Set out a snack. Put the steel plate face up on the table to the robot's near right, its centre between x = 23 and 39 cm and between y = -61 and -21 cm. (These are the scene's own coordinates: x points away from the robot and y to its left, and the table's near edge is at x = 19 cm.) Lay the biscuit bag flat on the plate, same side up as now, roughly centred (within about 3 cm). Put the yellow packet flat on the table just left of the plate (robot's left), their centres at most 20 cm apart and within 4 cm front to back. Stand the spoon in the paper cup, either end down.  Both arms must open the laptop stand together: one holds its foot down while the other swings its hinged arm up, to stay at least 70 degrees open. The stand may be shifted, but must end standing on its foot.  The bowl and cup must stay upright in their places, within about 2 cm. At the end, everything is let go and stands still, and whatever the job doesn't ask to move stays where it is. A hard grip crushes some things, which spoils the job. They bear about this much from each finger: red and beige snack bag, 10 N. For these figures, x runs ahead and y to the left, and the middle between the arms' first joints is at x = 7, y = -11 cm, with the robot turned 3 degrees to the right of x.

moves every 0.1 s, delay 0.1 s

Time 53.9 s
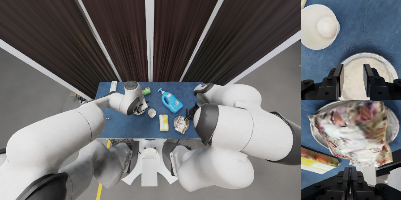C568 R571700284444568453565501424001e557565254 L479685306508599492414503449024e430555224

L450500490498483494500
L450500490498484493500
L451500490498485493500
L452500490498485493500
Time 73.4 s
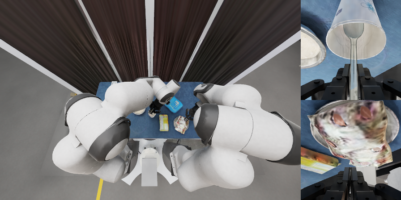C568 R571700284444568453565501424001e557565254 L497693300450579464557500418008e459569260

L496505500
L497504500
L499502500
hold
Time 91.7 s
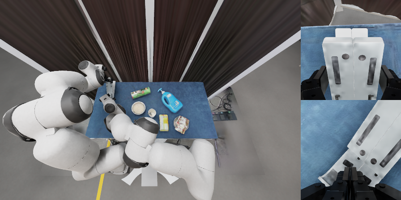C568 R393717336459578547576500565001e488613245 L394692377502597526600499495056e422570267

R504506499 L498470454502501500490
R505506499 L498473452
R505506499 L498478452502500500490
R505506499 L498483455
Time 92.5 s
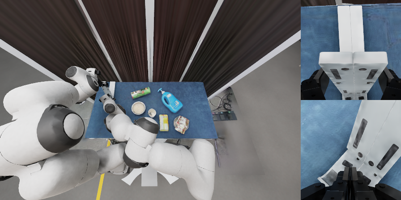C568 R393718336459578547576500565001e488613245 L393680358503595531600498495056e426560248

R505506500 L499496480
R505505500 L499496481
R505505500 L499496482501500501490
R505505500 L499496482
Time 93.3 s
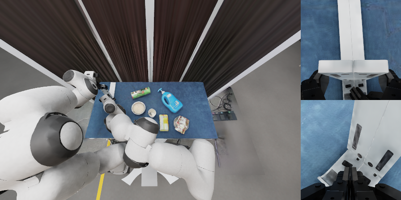C568 R393718336459578547576500565001e488613245 L393679352503595531600498495056e428558243

R505505500 L498499493
R505505500 L498499494
R505505500 L498499494
R505505500 L498499495
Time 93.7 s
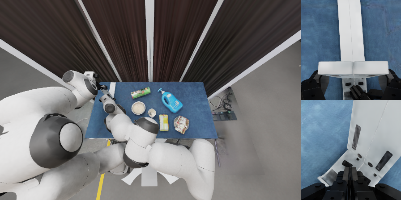C568 R393718336459578547576500565001e488613245 L393679351503595531600499495056e428558242

R505505500 L498499496
R505505500 L499499498
R505505500
R505505500
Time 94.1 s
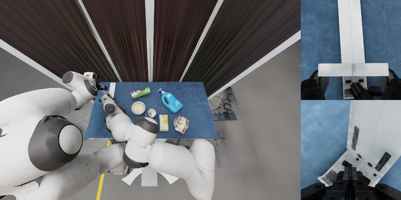C568 R393718336459578547576500565001e488613245 L392679349503595531600499495056e429558241

R505505500 L499499502
R505505500 L499499502
R505505500 L499499502
R505505500 L499499502
R505505500 L499499502
R505505500 L499499502
R505505500 L499499502
R505505500 L499499502500500500529
R505505500 L499499502500500500529
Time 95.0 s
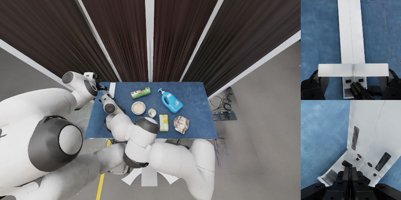C568 R393718336459578547576500565001e488613245 L392679349503595531600499495056e429557240

R505505500 L499499502500500500529
R505504500 L500499503500500500517
R505504500 L502499503
R505504500 L502500503
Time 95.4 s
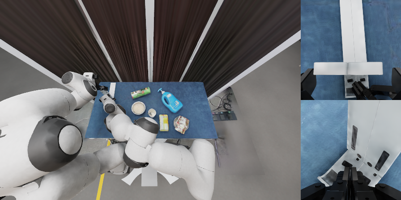C568 R393718336459578547576500565001e488613246 L392678349502595531600499495085e429557240

R505504500 L502500503
R505504500 L501500503
R505504500 L501500502
R505504500 L501501502
R505504500 L501501501
R505504500 L501502501
R505502500 L501499500
R505500500 L501495499
R506493499 L500488496
R507485497 L500480493
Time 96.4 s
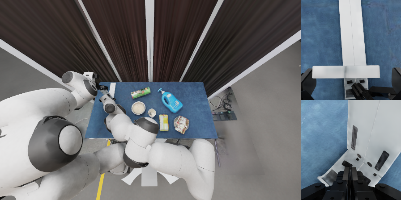C568 R393718336459578547576500565001e488613246 L392678350502595532600499494085e429557240

R509475495 L500470488
R512464492 L499463484
R514456489 L498462482
R516449486 L498464482
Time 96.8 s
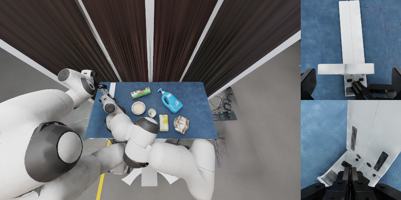C568 R393717336459578547576500565001e488612245 L392671349503595532600499494085e431556236

R516452484 L498473483
R515457483 L498481485
R514467485 L498491487
R513474488 L498497489
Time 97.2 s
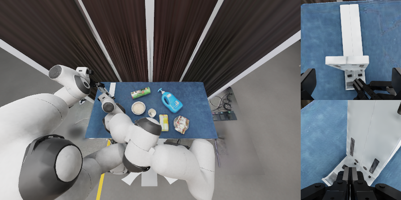C568 R395709335459578547576500565001e490606244 L392662347503594533600499494085e433555229

R512479490 L498500490
R510481492 L498501490
R509480492 L498501491
R508479492 L498501492
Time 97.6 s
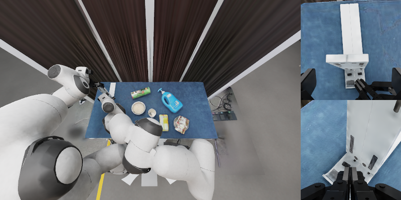C568 R396708334460579547576500565001e490604243 L392662346503595532600499494085e434555228

R508480492 L499500493
R507484493 L500499495
R507489495 L501499497
R505495498
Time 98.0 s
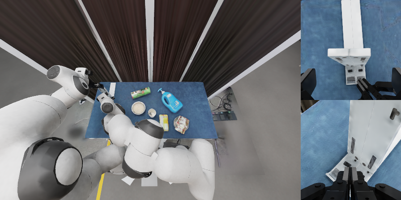C568 R397704332460579547576499565001e491601241 L392662344503595531600499495085e434555227

R503500500
R500503502
R498504502
R496503502
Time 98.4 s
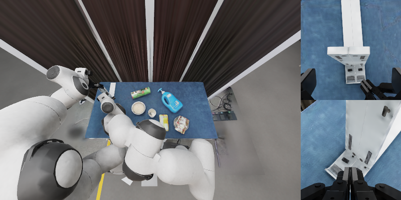C568 R399702331461579546576500565001e492598240 L392662344502595531600499495085e434555226

R496502503
R496502503
R496502503
R496502503
R496502503
R495502503
R495501503
R496500503
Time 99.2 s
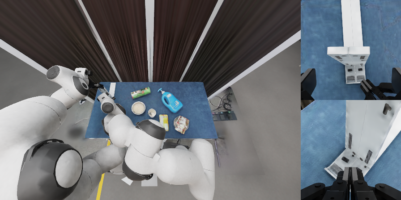C568 R398703331461580546576500565001e492599240 L392662344502595531600499495085e434555226

R498500502
R500499502
R501499502
R501499501
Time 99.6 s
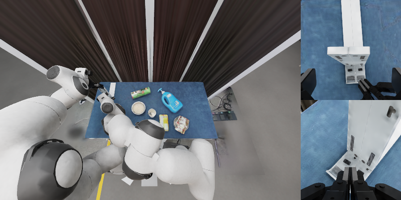C568 R397703332461579547576500565001e492599240 L392662344502595531600499495085e434555226

hold
hold
hold
hold
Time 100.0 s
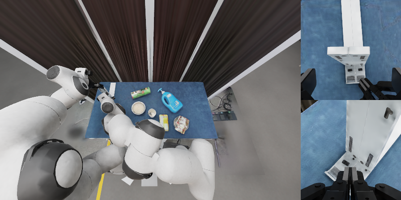C568 R397703332461579547576500565001e492600241 L392662344502595531600499495085e434555226

hold
hold
hold
hold
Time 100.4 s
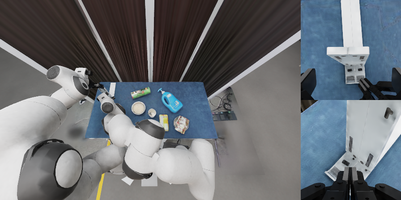C568 R397703332461579547576500565001e492600241 L392662344502595531600499495085e434555226

hold
hold
hold
L499499502
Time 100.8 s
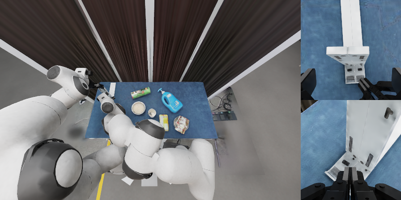C568 R397703332461579547576500565001e492600241 L392662344503595531600499495085e434555227

L499499502
L499499502
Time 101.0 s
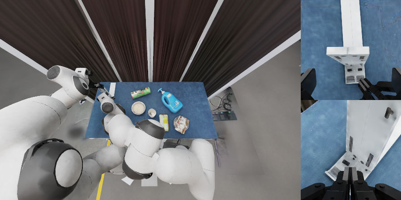C568 R397703332461579547576500565001e492600241 L392662344503595531600499495085e434555227

done
